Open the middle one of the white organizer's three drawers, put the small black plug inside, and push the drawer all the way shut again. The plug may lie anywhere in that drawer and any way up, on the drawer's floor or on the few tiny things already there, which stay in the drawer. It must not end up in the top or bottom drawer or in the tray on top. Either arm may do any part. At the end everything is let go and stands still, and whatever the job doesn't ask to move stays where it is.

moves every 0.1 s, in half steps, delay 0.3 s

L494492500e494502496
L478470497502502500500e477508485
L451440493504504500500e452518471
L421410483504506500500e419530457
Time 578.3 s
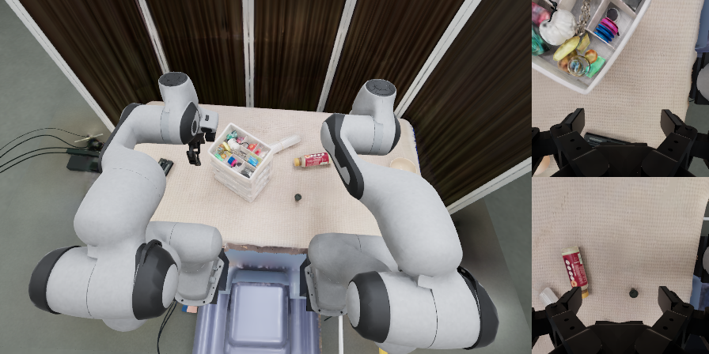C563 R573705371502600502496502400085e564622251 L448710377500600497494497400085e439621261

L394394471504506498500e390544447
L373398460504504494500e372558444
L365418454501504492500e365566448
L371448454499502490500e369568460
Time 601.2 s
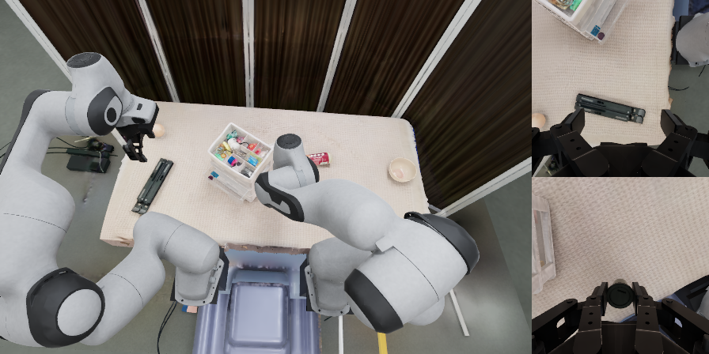C563 R520743348503599490584492447027e561617263 L411689368505600496493497400085e408636252

R377460496510504493490
R371474512515504491490
R367488526519504489490
R369506550523506489490
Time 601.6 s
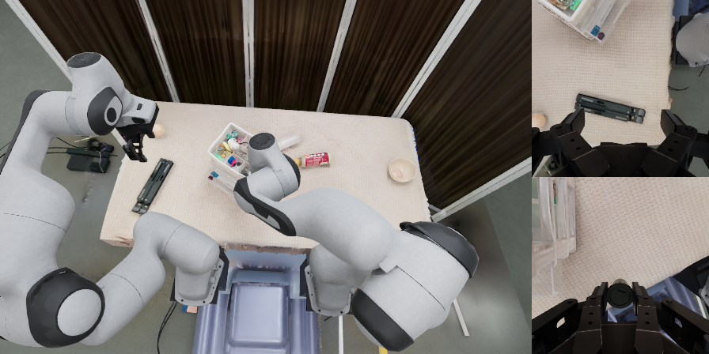C563 R504734343506600493585491447027e562618260 L411689368505600496493497400085e408636252

R370520570525506488490
R381532584524508493490
R389540589520508495490
R399542586516506499490
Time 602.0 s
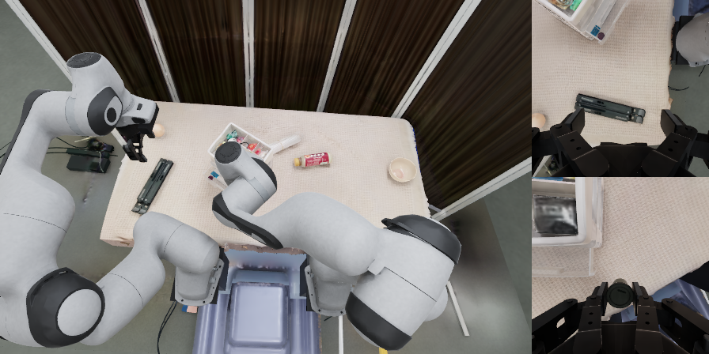C563 R488730344513599507584493446027e557618263 L411689368505600496493497400085e408636252

R403540582514506501490
R410538572510506505490
R416534563508506505490
R435526546502506506490
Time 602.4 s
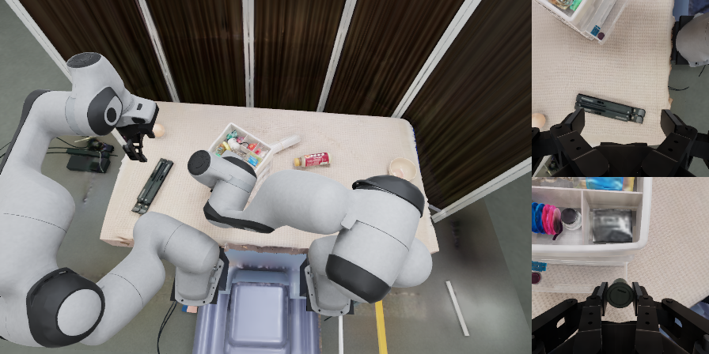C563 R477735357522594524583495444027e549616284 L411689368505600496493497400085e408636252

R450518531500506506490
R463512520500506506490
R473506518502504504490
R477502515502504504490
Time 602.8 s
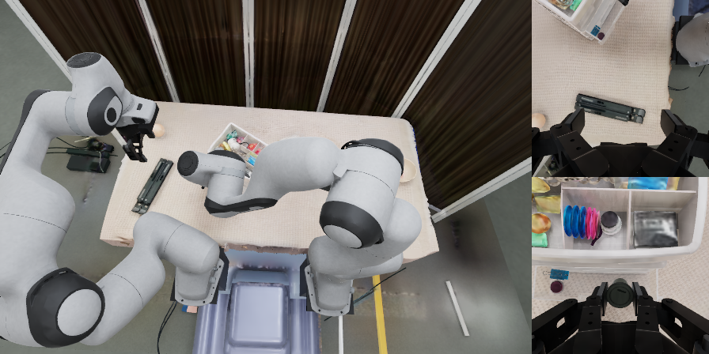C563 R470739363521594527582498443027e548617301 L411689368505600496493497400085e408636252

R477502515502504504490
R479506515
R487510511
R492512504
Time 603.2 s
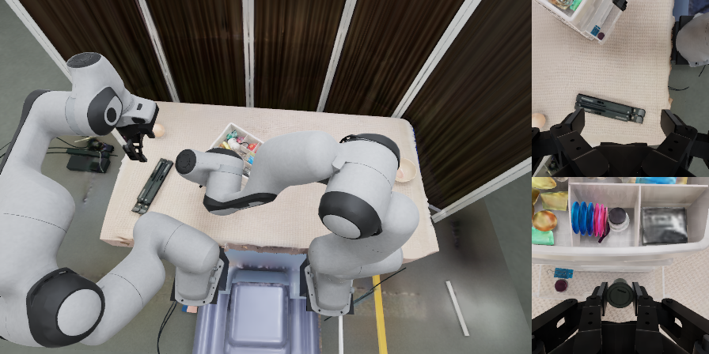C563 R468738363521594528582499442027e548618304 L411689368505600496493497400085e408636252

R496510502
hold
hold
R502494498
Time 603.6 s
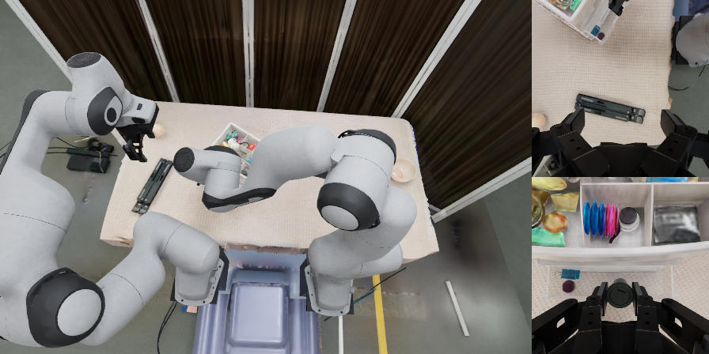C563 R466739365520594527581500441027e548619308 L411689368505600496493497400085e408636252

R502492498
R504494500
R506494502
R506494502
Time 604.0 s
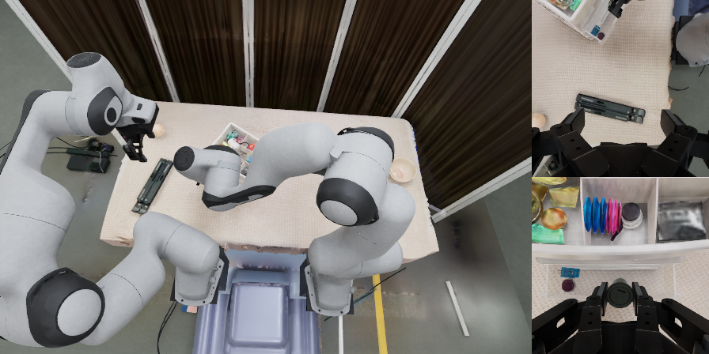C563 R466740365520594526581499441027e548619310 L411689368505600496493497400085e408636252

R506494502
R506494502
R506494502
R506496500
R506498500
R504502498
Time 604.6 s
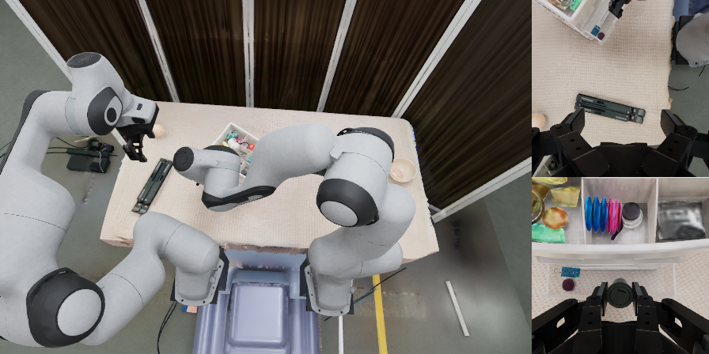C563 R465740365520594527581500441027e548619309 L411689368505600496493497400085e408636252

R504504496
R504504496
R504504496
hold
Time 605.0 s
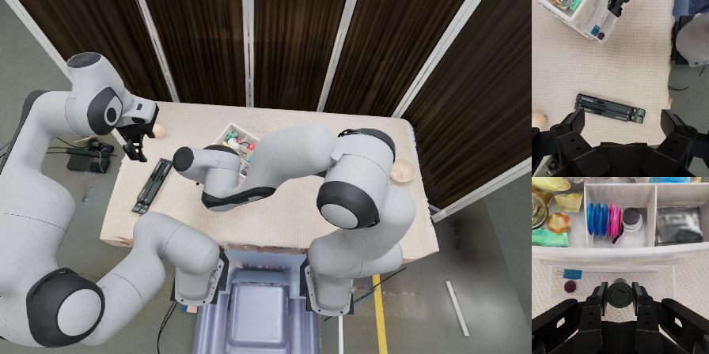C563 R466739365520594528581500441027e548619308 L411689368505600496493497400085e408636252

hold
hold
hold
hold
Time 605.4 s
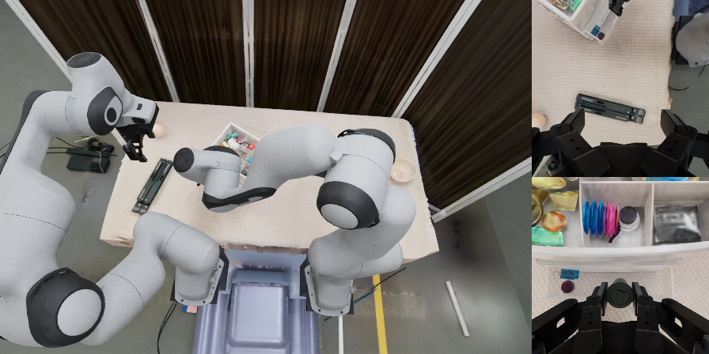C563 R466740365521594528581500441027e548619308 L411689368505600496493497400085e408636252

R502514504
R505526510
R507542514
R507554518
R501566516
R493578508
R486580503
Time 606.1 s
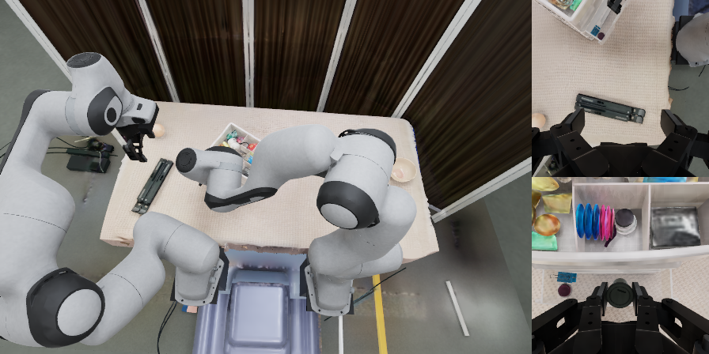C563 R468741366521594528580500441027e548619309 L411689368505600496493497400085e408636252

R482580499
R482562499
R482544501
R480530503498498502517
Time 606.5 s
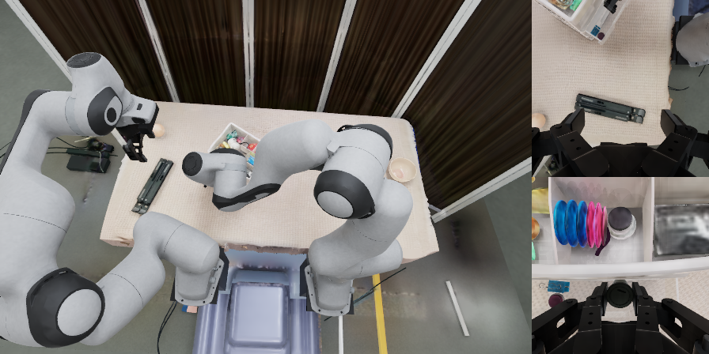C563 R470749367521594529580500440027e548621315 L411689368505600496493497400085e408636252

R480520505500498502517
R480518505500498502517
R482518503498498500510
R486516503
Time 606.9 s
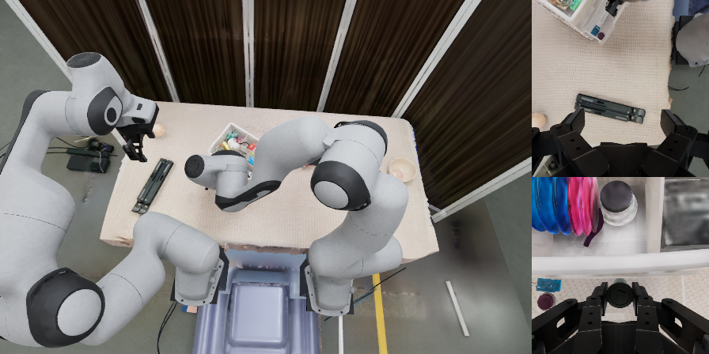C563 R470753367521594527580500440031e547623318 L411689368505600496493497400085e408636252

R492512502
R498506502
R502498502
R504494502
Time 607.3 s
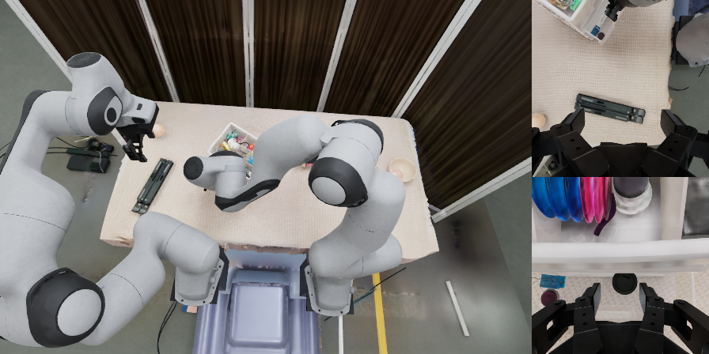C563 R468755367520594528581500441044e546624321 L411689368505600496493497400085e408636252

R504492502
R504492500
R502472498
R502450498
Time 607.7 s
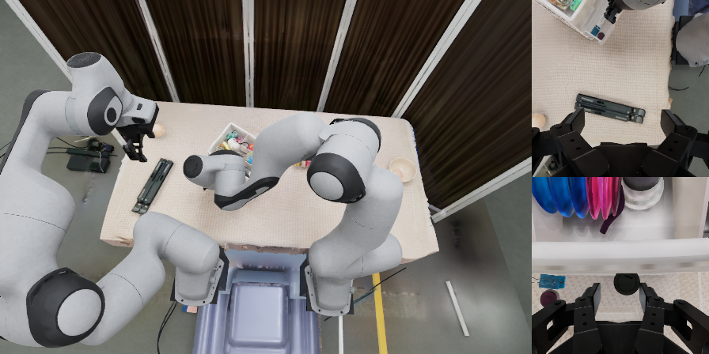C563 R468756368520594526581500441044e546625323 L411689368505600496493497400085e408636252

R498424492502500500540
R497406486500500500540
R489422477502498498539
R482446471502498498525
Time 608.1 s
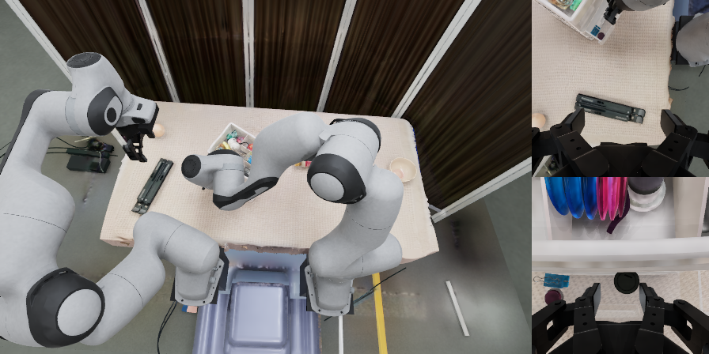C563 R467754368520594527581500441045e546624322 L411689368505600496493497400085e408636252

R480474463500498498513
R480492463
R486498469494502500500
R486500473494504500500
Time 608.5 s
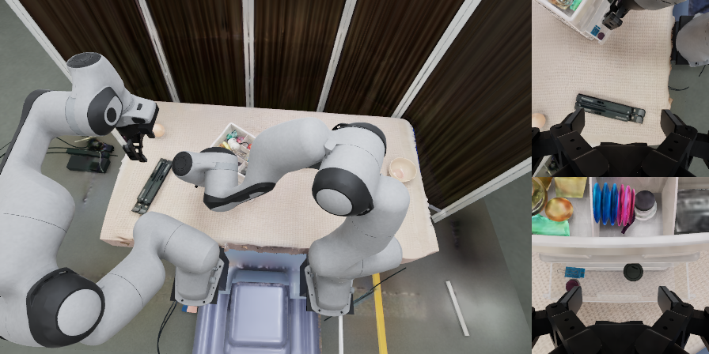C563 R463744366520593530581502442084e546621315 L411689368505600496493497400085e408636252

R487502477494504500500
R487504477492506501500
R485506477492504501500
R483508477492504501500
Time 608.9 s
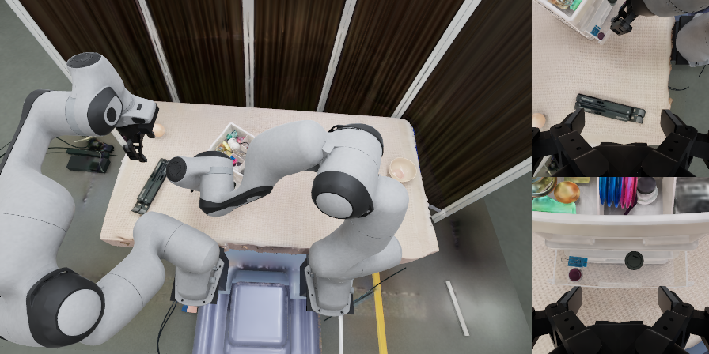C563 R460742362520593531582502443085e545621314 L411689368505600496493497400085e408636252

R483510477492504501500
R487510481492504501500
R493508486492504501500
R498508492494504500500
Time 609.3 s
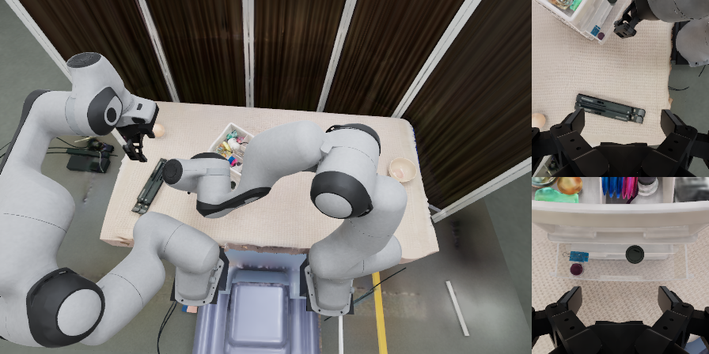C563 R458742360520593531582502442085e544622314 L411689368505600496493497400085e408636252

R500506494494504500500
R500506494494504500500
R499506492494502500500
R498506492494502500500
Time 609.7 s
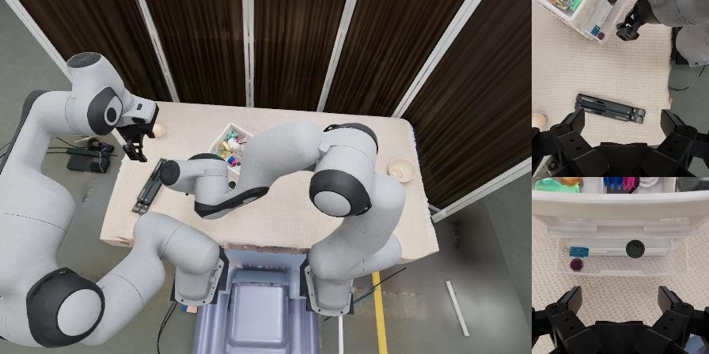C563 R457742359520593530582501442085e544622315 L411689368505600496493497400085e408636252

R499506492
R498502494
R500500498
hold
hold
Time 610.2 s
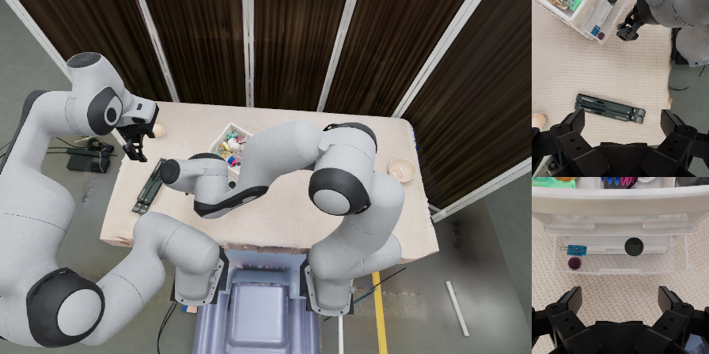C563 R457743358520594528581500441085e544623316 L411689368505600496493497400085e408636252

hold
R502518500
R502538500
R500566500
R498588502
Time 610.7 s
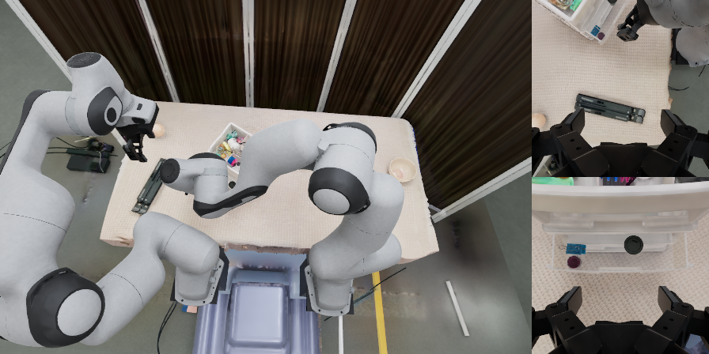C563 R457744358520594527580500441085e543623317 L411689368505600496493497400085e408636252

R494594504
R492592504
R490562505502500506500
R488532507504500506500
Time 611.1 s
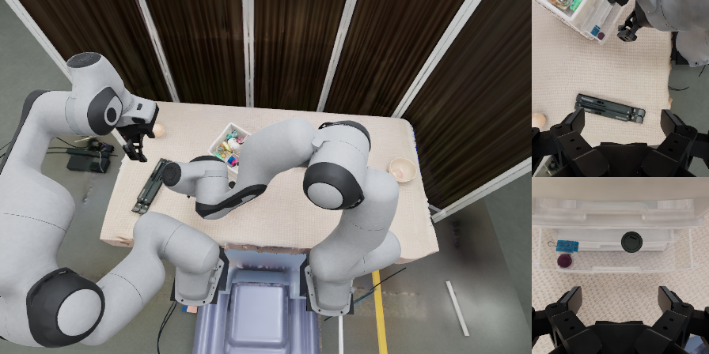C563 R458751358522594526581497441085e541625320 L411689368505600496493497400085e408636252

R500506528506500508500
R513492549508498507500
R524488563508498507500
R532486566508496505500
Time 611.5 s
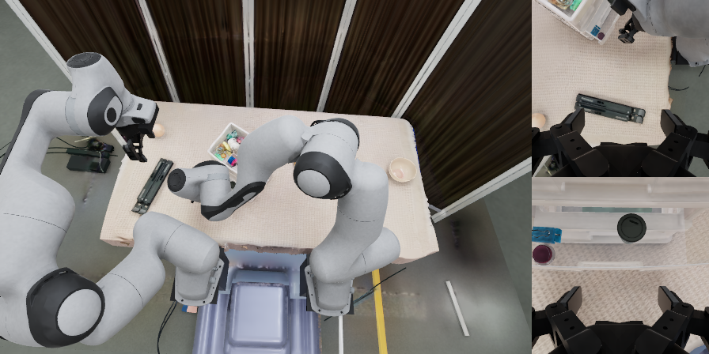C563 R459761357523594524580495441085e538630327 L411689368505600496493497400085e408636252

R534484560508494503500
R527484546510494503500
R522482539512494503500
R520482535514492501500
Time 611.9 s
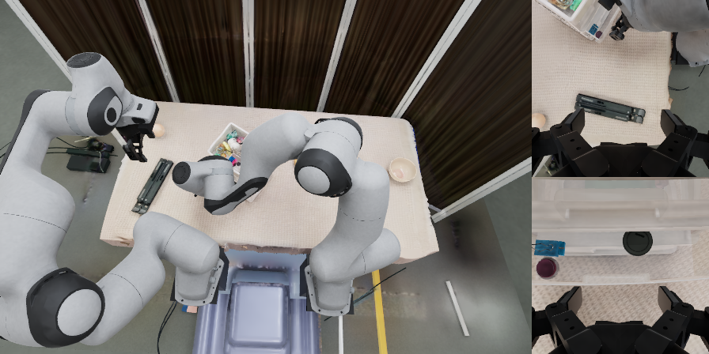C563 R461762363522595523579496439085e540630328 L411689368505600496493497400085e408636252

R522482533514492501500
R522482531512492501500
R522482529514492501500
R522484529514492499500
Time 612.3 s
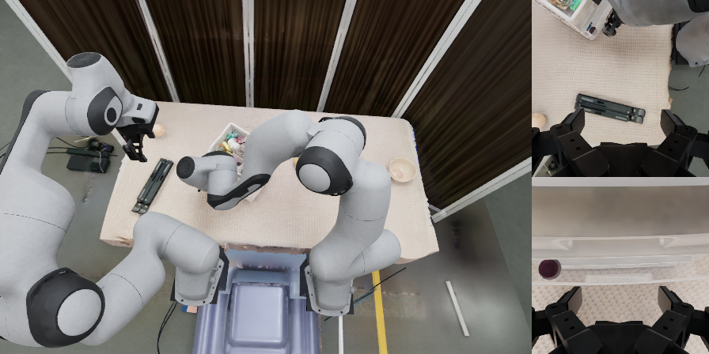C563 R464762368523594524579496439085e541630329 L411689368505600496493497400085e408636252

R524484529516494499500
R522484525514494499500
R519484521514494499500
R515484515512494501500
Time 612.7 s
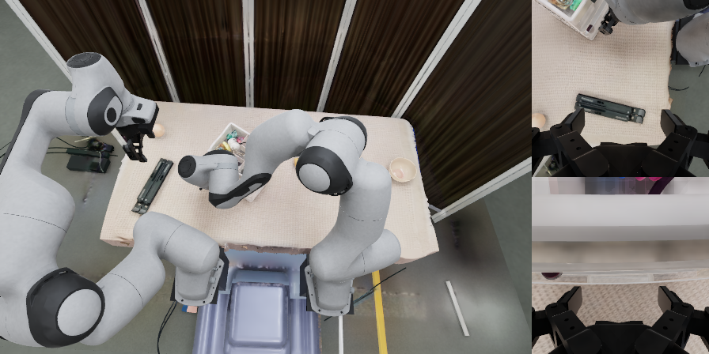C563 R465762370524594525579496439085e541630329 L411689368506600496493497400085e408636252

R515482513512494501500
R513482511512496501500
R513482511512496501500
R512484507510496501500
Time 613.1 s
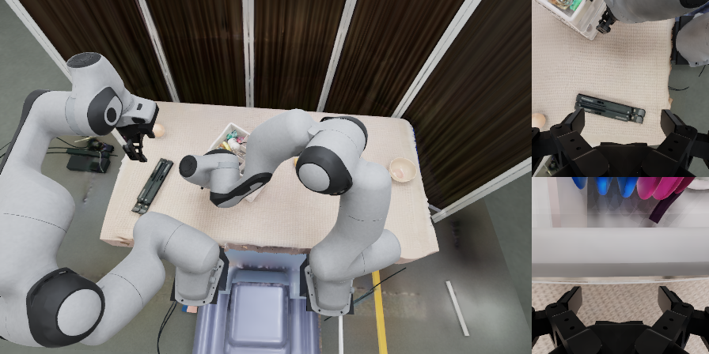C563 R466762371524594526580497440085e541630329 L411689368506600496493497400085e408636252

R512490503506498502500
R508496501
R506500502
R504502502
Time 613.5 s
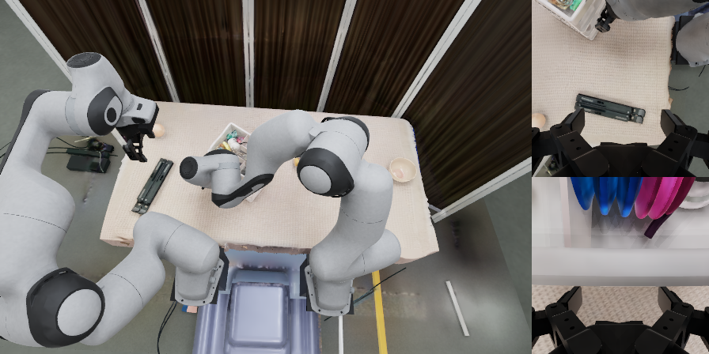C563 R467760373523592531581499442085e542629327 L411689368506600496493497400085e408636252

R502502504
R502504502
R500504502
R500504502
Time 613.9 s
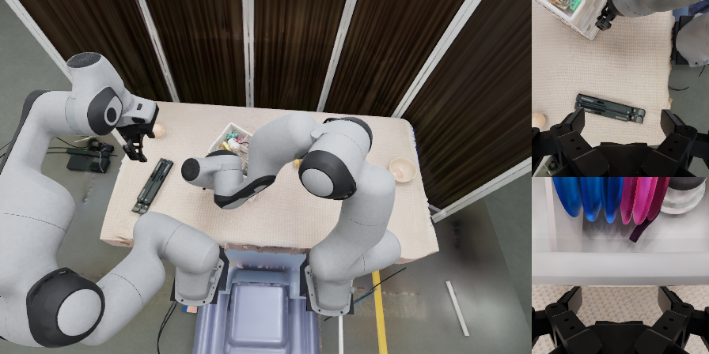C563 R467759373523592532581500442085e542628326 L411689368506600496493497400085e408636252

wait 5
R485494483496500502500
R474486464494500504500
R456462441492500504500
R443440421490502505500
R447432423492502502500
R454430437
R469446460
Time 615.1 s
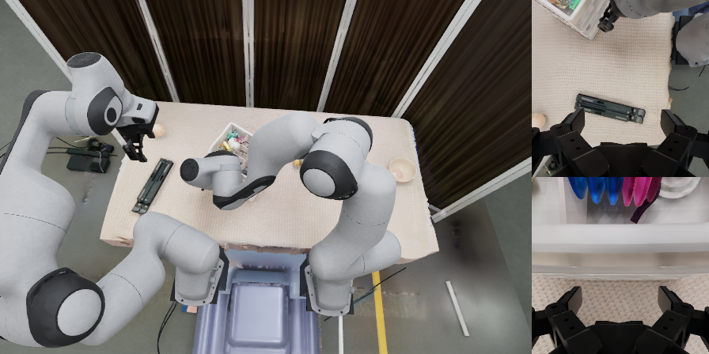C563 R464757368521593529581500441085e543627324 L411689368506600496493497400085e408636252

R482466475
R489480483
R491486483494500500500
R489488483494500500500
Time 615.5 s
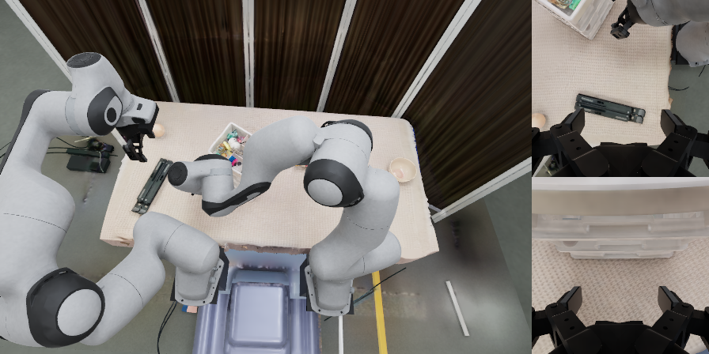C563 R459751362520593530581501441085e543625321 L411689368506600496493497400085e408636252

R489488483494500500500
R489486485
R491488489
R496492494
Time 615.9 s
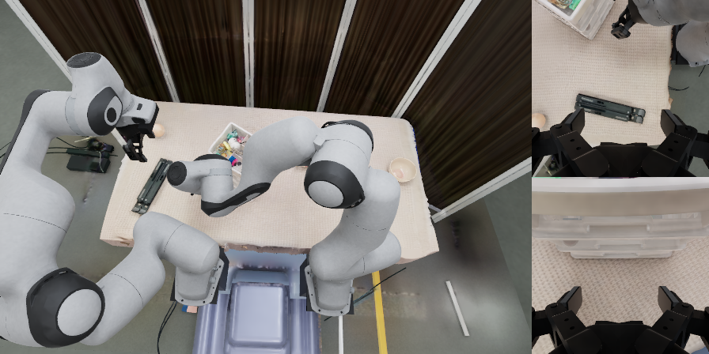C563 R459750361521594528581500441085e543624320 L411689368506600496493497400085e408636252

R500496500
hold
R502502502
R502504500
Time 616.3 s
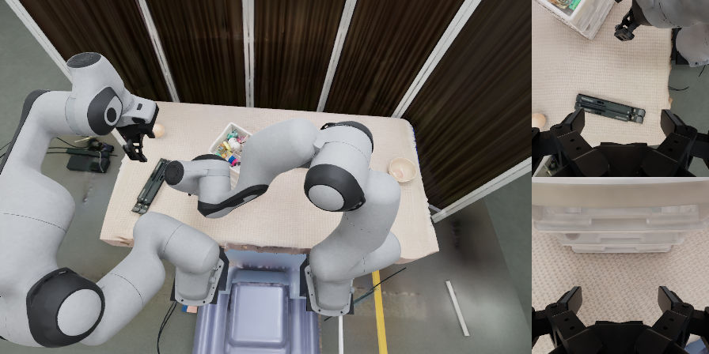C563 R458748360520594528581500441085e542624318 L411689368506600496493497400085e408636252

hold
hold
hold
hold
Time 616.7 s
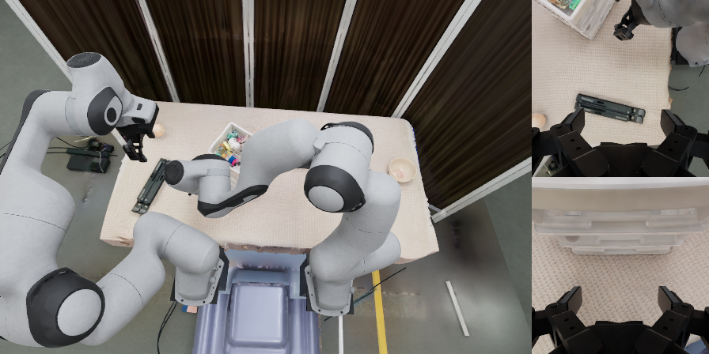C563 R458748360520594528581500441085e542624318 L411689368506600496493497400085e408636252

hold
hold
hold
hold
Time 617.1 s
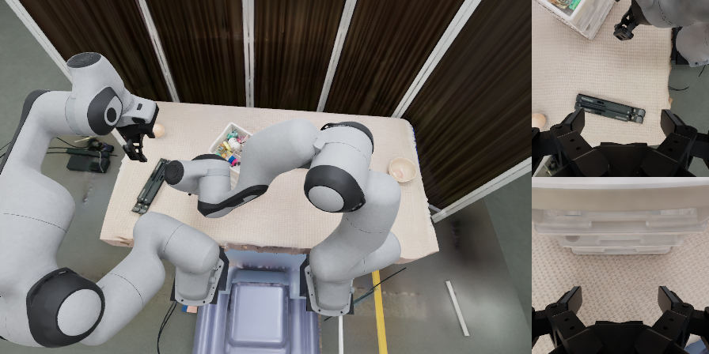C563 R458748360520594528581500441085e542624318 L411689368506600496493497400085e408636252

hold
hold
hold
hold
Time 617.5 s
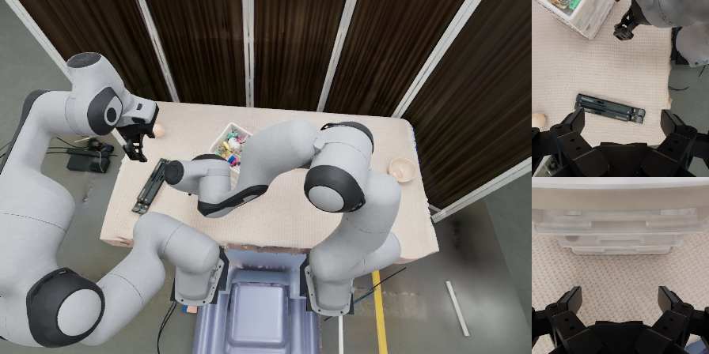C563 R458748360520594528581500441085e542624318 L411689368506600496493497400085e408636252

hold
hold
hold
hold
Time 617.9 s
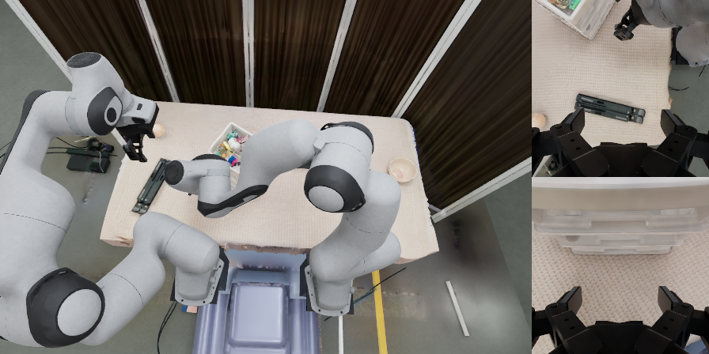C563 R458748360520594528581500441085e542624318 L411689368506600496493497400085e408636252

done
